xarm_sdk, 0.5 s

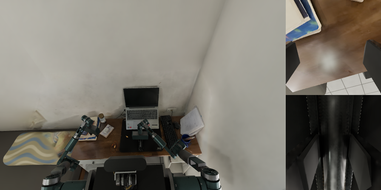R 468 -41 25, 1 0 -100, -4 -100 0, 28. L 491 402 136, 0 0 -100, -34 -94 0, 62. Camera -105 -67 1266, 70 -1 -71, -3 -100 -2
right.set_servo_cartesian([468.1, -40.7, 25.3, -180.0, -0.8, -2.2])
right.set_gripper_position(302)
left.set_servo_cartesian([491.4, 401.8, 135.9, 179.9, 0.2, -20.0])
left.set_gripper_position(663)

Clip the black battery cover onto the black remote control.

right.set_servo_cartesian([466.8, -38.8, 24.9, -179.9, -0.7, -1.9])
right.set_gripper_position(228)
left.set_servo_cartesian([491.4, 401.7, 136.0, 179.9, 0.2, -20.1])
left.set_gripper_position(661)
